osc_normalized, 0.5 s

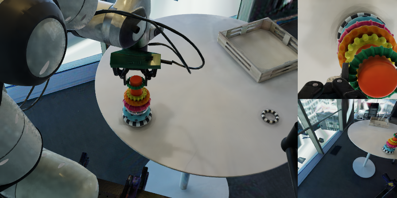R 447 -60 179, -2 0 -100, -22 98 0, 63. Camera -210 -283 881, 64 17 -75, 27 -96 0

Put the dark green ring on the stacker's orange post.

[0.001, 0.001, -0.084, 0.000, 0.000, 0.000, 0.49]
